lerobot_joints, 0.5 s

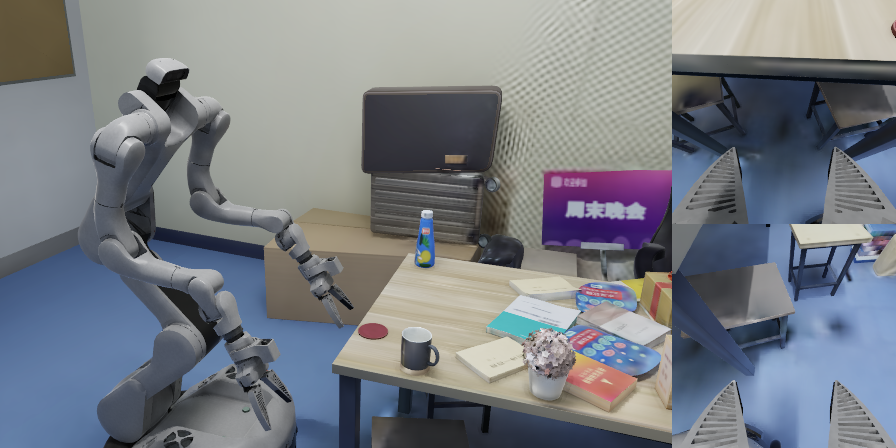R joints -67 -1 1 -102 -1 -55 0, 437 -249 -106, 50 -3 -87, -1 -100 2, 119. L joints 69 0 -2 -107 0 53 1, 461 259 -68, 57 5 -82, 5 -100 -2, 119. Base. Camera 1029 -1460 930, -31 89 -34, 94 33 0
{"right_j1.pos": -67.3, "right_j2.pos": -0.6, "right_j3.pos": 1.1, "right_j4.pos": -102.0, "right_j5.pos": -0.6, "right_j6.pos": -54.9, "right_j7.pos": 0.2, "right_grip.pos": 99, "left_j1.pos": 69.1, "left_j2.pos": -0.2, "left_j3.pos": -2.4, "left_j4.pos": -107.5, "left_j5.pos": -0.4, "left_j6.pos": 53.2, "left_j7.pos": 1.1, "left_grip.pos": 99, "forward.pos": 0.0, "left.pos": 0.0, "turn_left.pos": 0.0}

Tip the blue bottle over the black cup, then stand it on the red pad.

{"right_j1.pos": -67.3, "right_j2.pos": -0.6, "right_j3.pos": 1.1, "right_j4.pos": -102.0, "right_j5.pos": -0.6, "right_j6.pos": -54.9, "right_j7.pos": 0.2, "right_grip.pos": 99, "left_j1.pos": 74.5, "left_j2.pos": 0.2, "left_j3.pos": -12.6, "left_j4.pos": -115.8, "left_j5.pos": -2.9, "left_j6.pos": 45.0, "left_j7.pos": 0.7, "left_grip.pos": 99, "forward.pos": -0.2, "left.pos": 0.0, "turn_left.pos": 0.0}
